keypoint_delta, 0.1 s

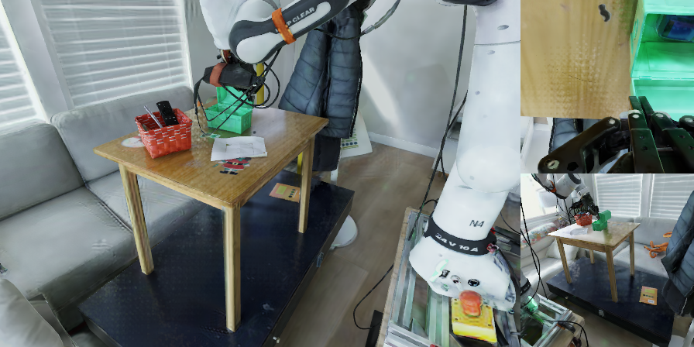R -29 264 918, 21 84 49, -91 -1 41, 4. Camera 369, 0 52 86, 100 0 0

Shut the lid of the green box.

R497523468517464538526465535
